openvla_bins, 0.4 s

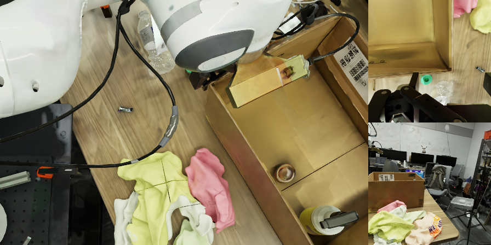R 77 -91 821, -7 26 96, -89 42 -18, 82. Camera 1089, 0 -25 -97

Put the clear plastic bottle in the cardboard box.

72 92 185 145 128 138 255
